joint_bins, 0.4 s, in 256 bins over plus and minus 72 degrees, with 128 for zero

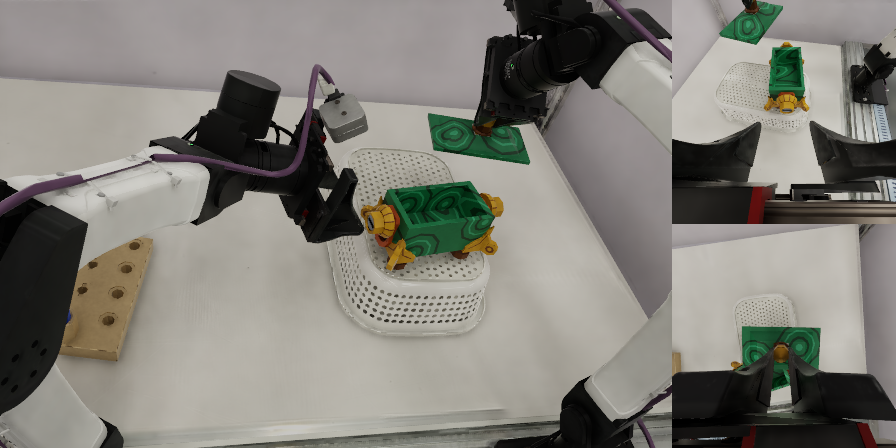R joints 19 90 98 -56 18 20, 384 -213 276, 70 -9 -71, -13 -99 0, 22. L joints -34 80 55 2 42 16, 274 -4 211, 20 -94 -29, -98 -21 2, 79. Camera -249 190 731, 66 -24 -71, -15 -97 19

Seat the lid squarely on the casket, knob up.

145 112 111 130 126 126 0 128 128 128 128 128 128 223
